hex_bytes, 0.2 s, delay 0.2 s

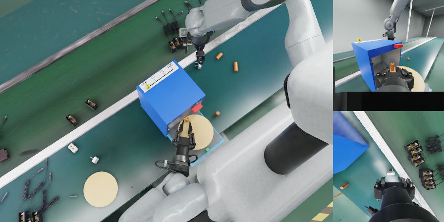R 181 1171 614, 17 99 1, -1 -1 100, 57. L 96 1076 271, 16 34 93, 99 0 -17, 25. Camera 1242, 1 96 28, 100 -1 0

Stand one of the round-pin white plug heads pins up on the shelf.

81481785F7F37F67FA6A88267FF74D800800800B45
